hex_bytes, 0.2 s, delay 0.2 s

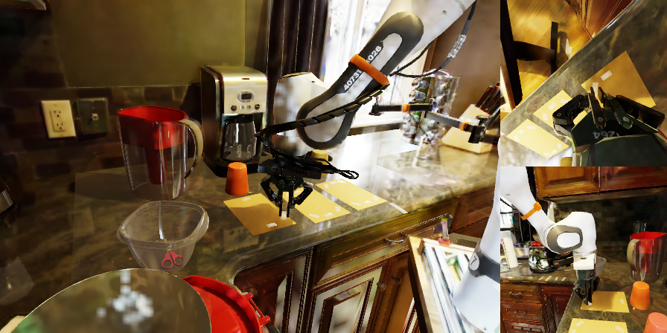R 105 387 652, 1 100 1, -98 0 20, 13. Camera 416, 1 37 93, 100 -4 0

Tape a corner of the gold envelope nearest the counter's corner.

80480180E800800800FF8
